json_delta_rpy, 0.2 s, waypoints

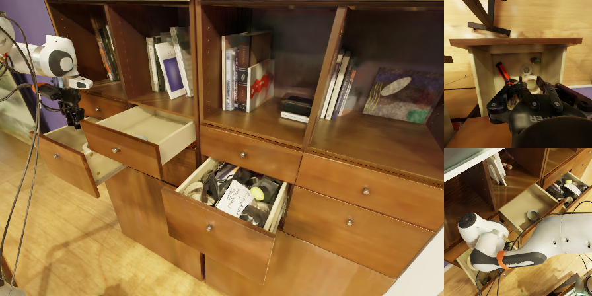R 479 388 -108, -14 7 -99, -4 100 7, 44. Camera 101 -595 320, 72 44 -53, 53 -85 2

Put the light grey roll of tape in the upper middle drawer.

{"arm": {"position": {"x": 5.2, "y": 15.9, "z": -74.6}, "rotation": {"roll": -1.3, "pitch": -1.1, "yaw": 0.9}}}
